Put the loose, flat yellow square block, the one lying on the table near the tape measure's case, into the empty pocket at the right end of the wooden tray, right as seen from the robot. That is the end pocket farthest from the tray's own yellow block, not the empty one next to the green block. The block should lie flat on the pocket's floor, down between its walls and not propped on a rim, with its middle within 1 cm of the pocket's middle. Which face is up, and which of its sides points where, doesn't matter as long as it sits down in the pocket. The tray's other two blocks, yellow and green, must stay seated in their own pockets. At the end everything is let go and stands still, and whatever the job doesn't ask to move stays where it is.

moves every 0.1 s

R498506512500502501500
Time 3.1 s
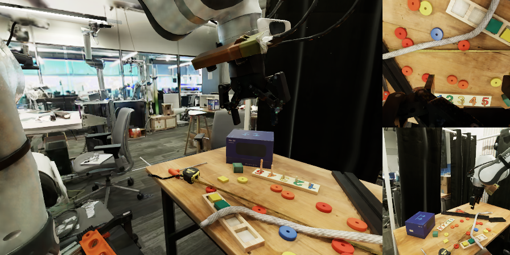C512 R535523352519598502428512569082e431412292

R496511524500503503500
R495518537500505504491
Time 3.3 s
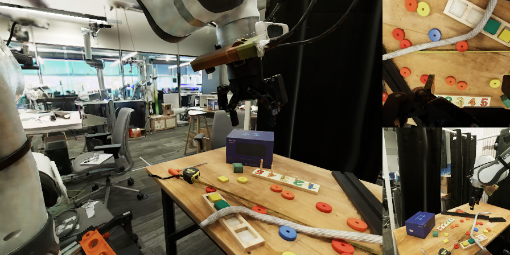C512 R534524354518598502429512569081e432412293

R495521546500505504491
R497524550501506504494
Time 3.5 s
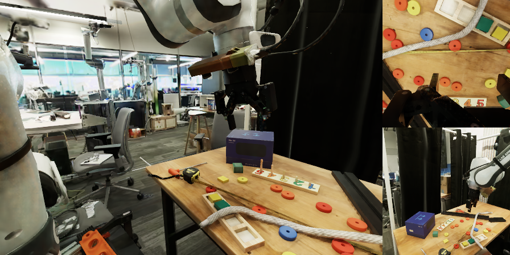C512 R532527360516599501430511571073e436411296

R500519541501505503500
R501521540501505503494
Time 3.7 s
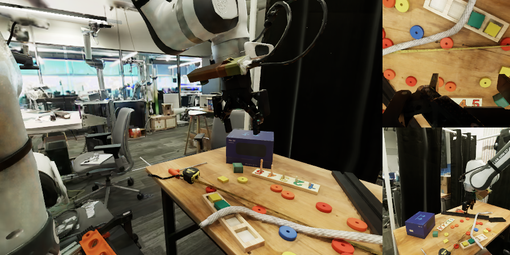C512 R532531366515599500431510572073e440411300

R501522541501506503494
R499524545502506503494
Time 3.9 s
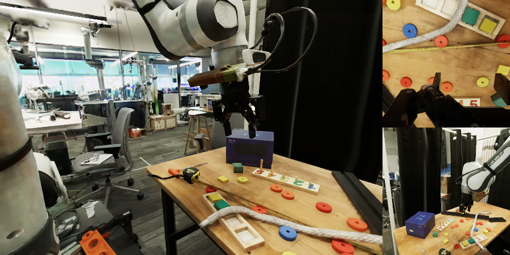C512 R531534371514599500432509573067e443412303

R499520540502505503500
R499523540502505503495
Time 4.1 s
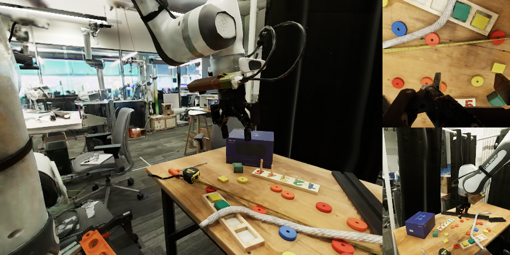C512 R530536375512599500433508574067e446412306

R500525540501506503495
R499529543501506504500
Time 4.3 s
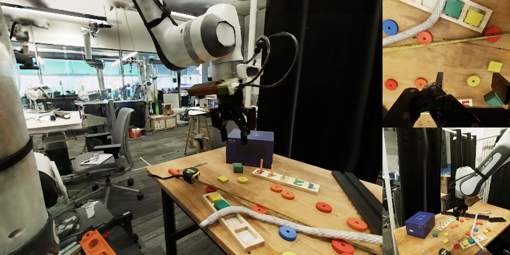C512 R530540379511599500434507575061e450413309

R499524537501505503500
R500528537502505503494
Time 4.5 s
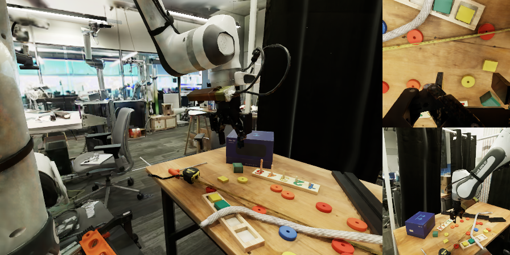C512 R529545385509600499436506576061e454415314

R500530536502506503494
R499533538502506504500
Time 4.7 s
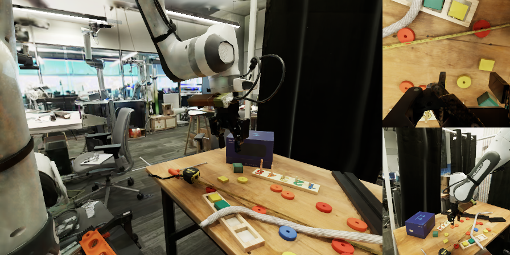C512 R528549389508600499437505578055e458416318

R499528533501505503500
R499531533501506503500
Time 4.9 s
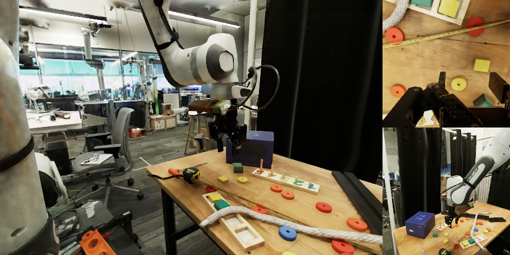C512 R528553393506600499439504579055e461419322

R500532531501506503500
R500531529501505503500
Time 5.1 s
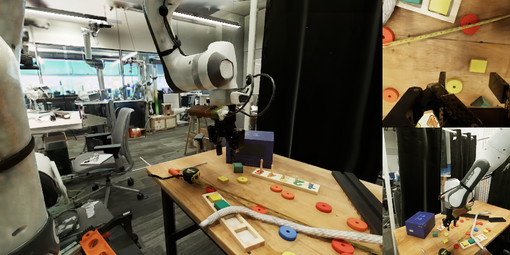C512 R527558397504600499440504580055e464421326

R501529527502505502500
R501523523502504502500
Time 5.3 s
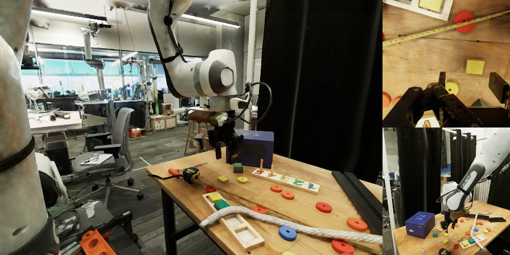C512 R527562399503600499441503581055e467423329

R501519519502504502500
R501515516501504502500
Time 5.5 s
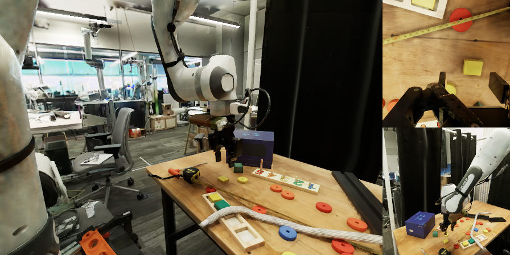C512 R527565401502600499442502581055e469425330

R500512514501504501500
R500510513502504501500
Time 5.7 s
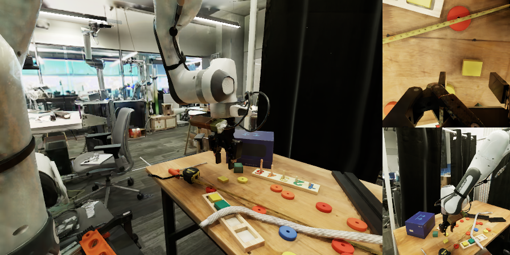C512 R527567402502600498443502582055e470426332

R500509513502504501500
R500509512502504501500
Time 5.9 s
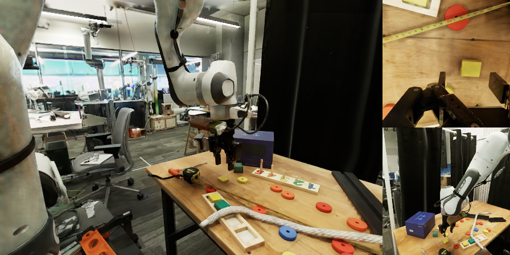C512 R527569403501600499443502582055e471427333

R500509511501504501500
R499508511501503501500
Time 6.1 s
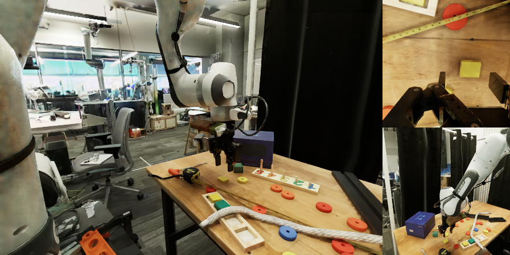C512 R527570403501600499444502583055e472428334

R499505510501503501500
R500502509502503501500
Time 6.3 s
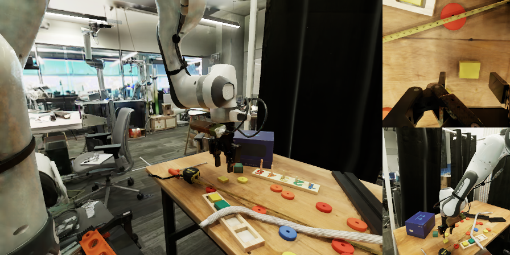C512 R527571404500600498444501583055e472429335

R500500507502502501500
R500499507
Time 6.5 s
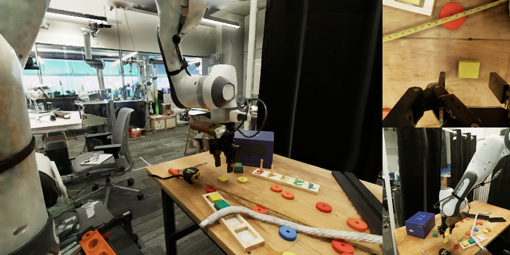C512 R527571404500600499445501583055e472429335

R500499506
R500499506
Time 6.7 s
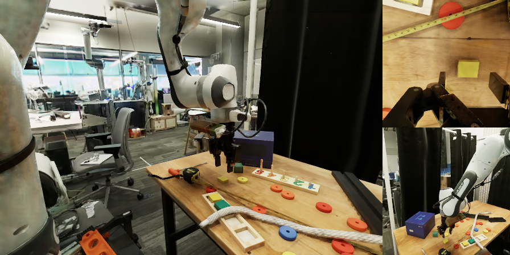C512 R527571405500600499445501584055e472429335

R500500505
R500500503
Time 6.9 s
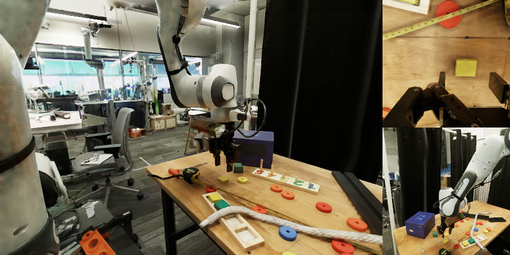C512 R527571405500600500446500584055e472429335

hold
hold
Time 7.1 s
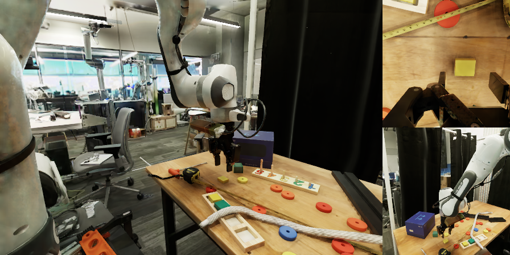C512 R527571406500600500446500584055e473429335

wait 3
R500508501500501500496
R500514502
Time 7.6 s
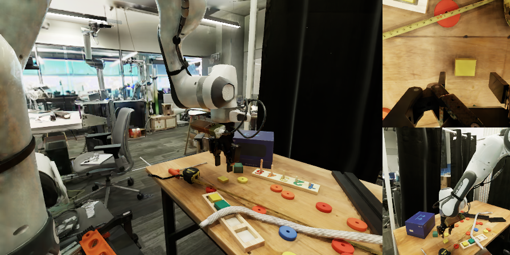C512 R527571406500600500446500584055e473429335

R499519503
R499519503
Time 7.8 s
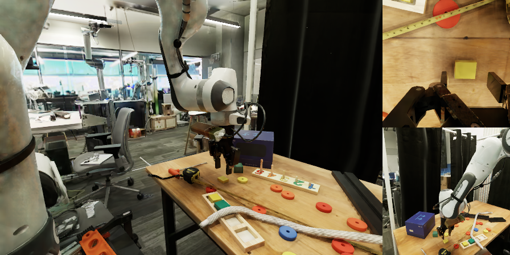C512 R526574406499600501446499584051e474431336

R500517502
R501513502
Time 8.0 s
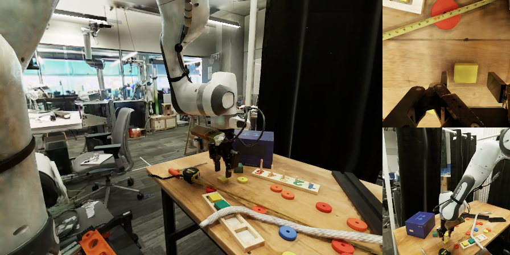C512 R526577406499600501446499584051e475432337

R501510502
R501509501
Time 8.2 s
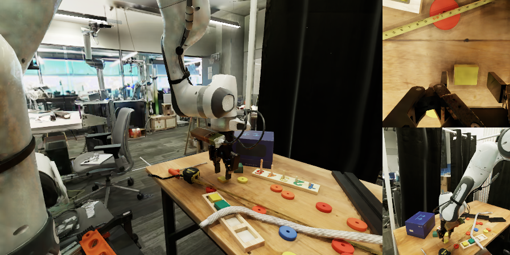C512 R526579406499600501446499584051e476433338

R501509501
R501508500
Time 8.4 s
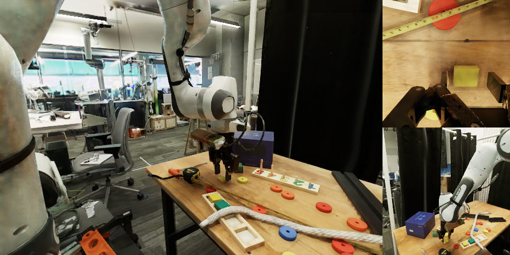C512 R526580407498600501446498584051e477434339

R501506500
R501504500
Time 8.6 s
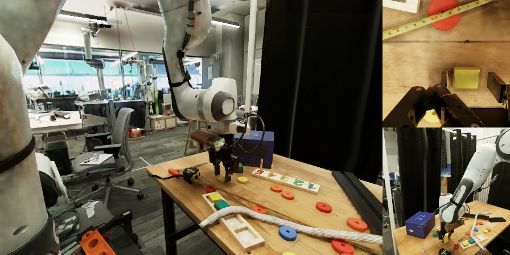C512 R526581407498600501446498584051e477435339

R502502499
R502500499
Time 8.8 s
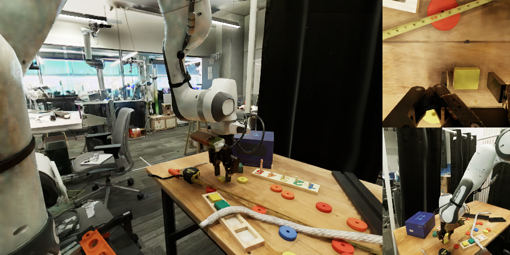C512 R526581407498600501446498584051e477435339

hold
hold
hold
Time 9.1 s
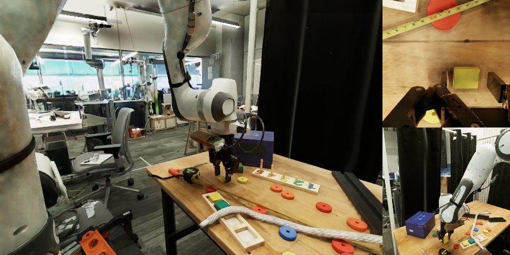C512 R526581407498600501447498585051e477435339

hold
hold
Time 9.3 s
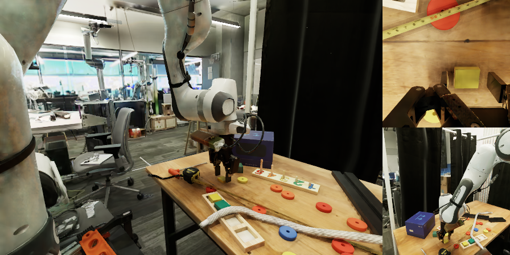C512 R526581407499600501447499585051e477435339

hold
hold
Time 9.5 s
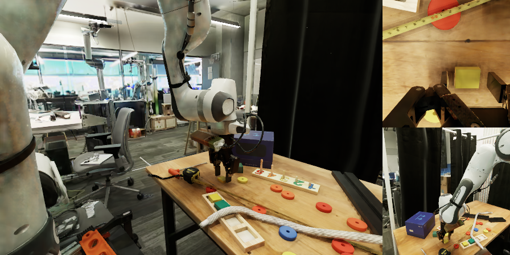C512 R526581407499600500447499585051e477435340

hold
hold
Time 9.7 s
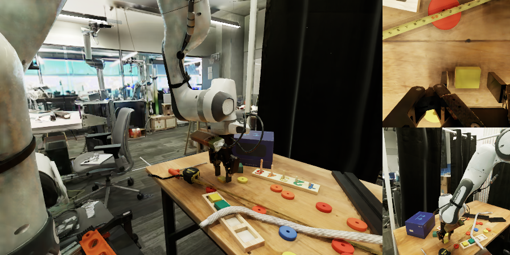C512 R527581407500600500447500585051e477435340

hold
R499500500500500500460
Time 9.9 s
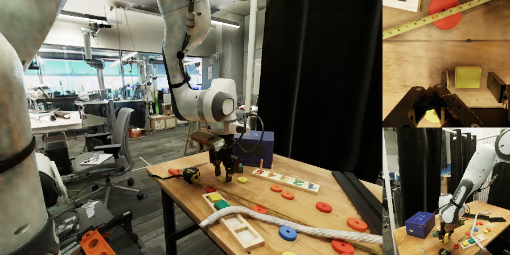C512 R527581406500600500447500585050e477435340

R499500500500500500460
R499500500500500500460
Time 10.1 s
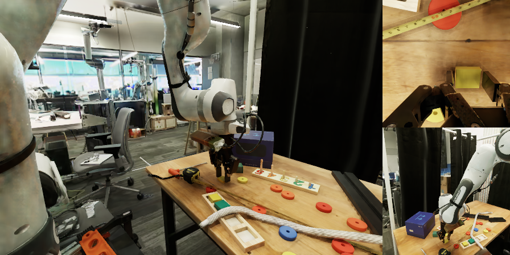C512 R527581407500600500447500585039e477435340

R499500500500500500460
R500500500500500500468
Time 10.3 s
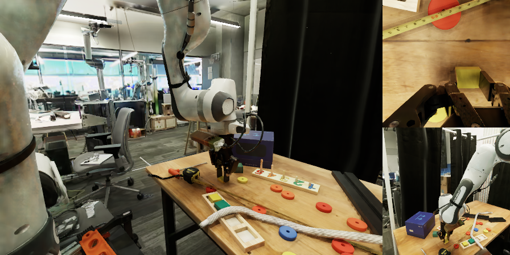C512 R527581407500600500447500585030e477435340

R500500500500500500469
R500500500500500500469
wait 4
R500490498500501500490
R500480496500503500490
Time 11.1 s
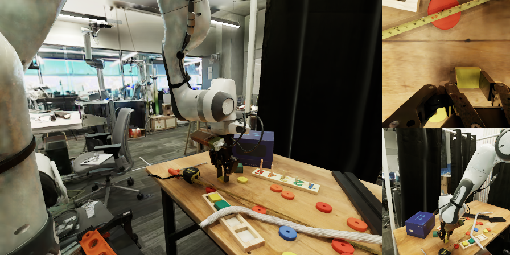C512 R527581407500600500447500585030e476434340

R500464482500504500490
R499450466499504500490
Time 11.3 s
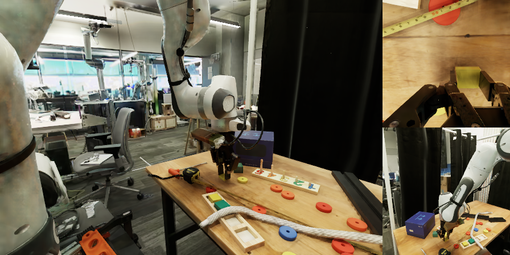C512 R528577406501600501448500586030e475433338

R496451452499504501490
R493456444499505502490
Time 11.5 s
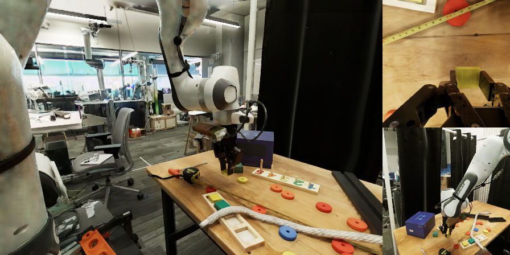C512 R529572403502600500450501586030e473429335

R490465442500504502490
R488474442500503502490
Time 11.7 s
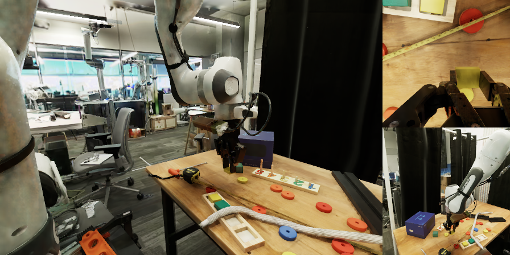C512 R530567395502600500453501588030e470425329

R488481443500502503490
R489484444501502503490
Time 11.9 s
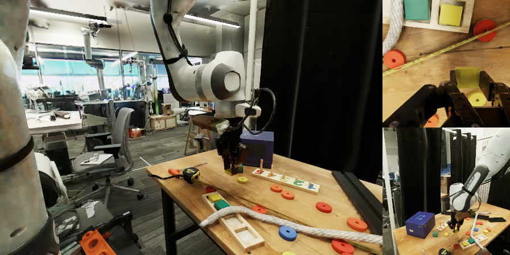C512 R529564386502600499455502589030e467421324

R490487444501502502490
R491488445
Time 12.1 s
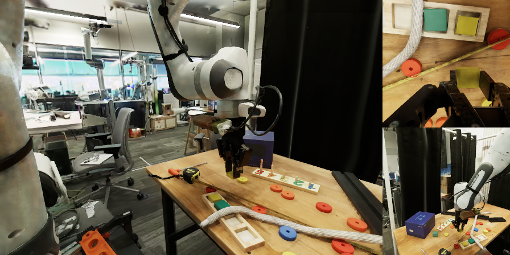C512 R529563378501600498456502590030e465419321

R492490446502502501490
R492492447503502501490
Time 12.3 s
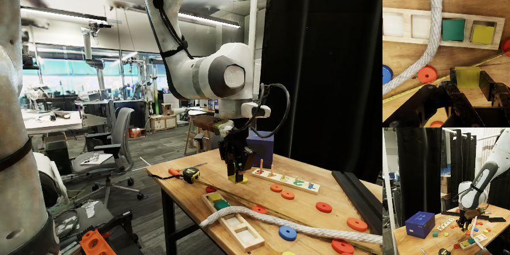C512 R529563370500600498458502591030e463418317

R493494447503502501490
R493496448502502500490
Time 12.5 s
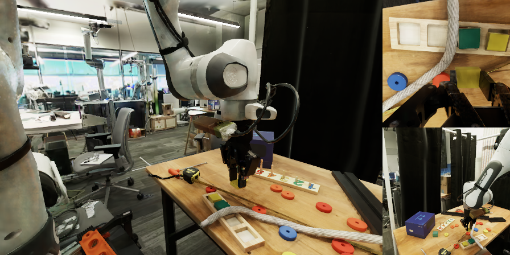C512 R529563362500600498459502591030e461416314

R493498450
R493500455502501500490
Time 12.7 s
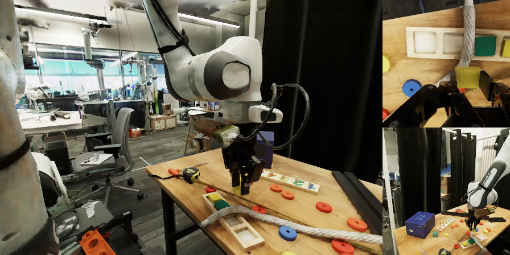C512 R529563355500600498461502592030e460416312

R494500460
R495500467502501500490
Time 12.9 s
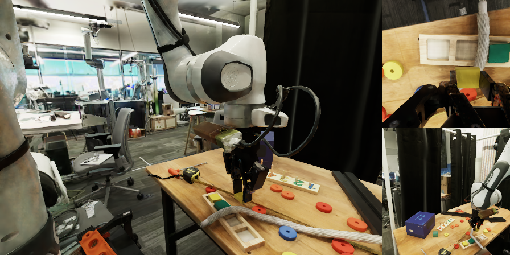C512 R529564349500600498462502592030e459415310

R496499475
R496499480
